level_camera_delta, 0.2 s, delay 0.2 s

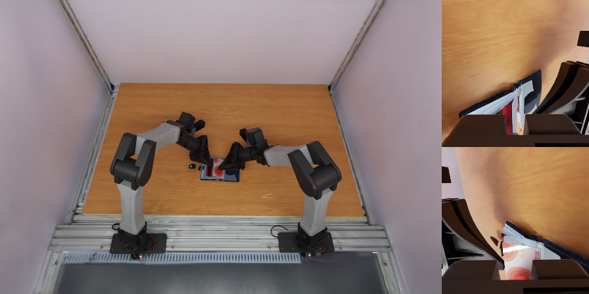R 9 909 427, -84 53 10, 53 85 -9, 7. L -36 905 441, 72 69 -11, 68 -73 -6, 0. Camera 947, 1 86 50, 100 -1 0

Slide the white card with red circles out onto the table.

R500500500500500500502 L501494501502500499500
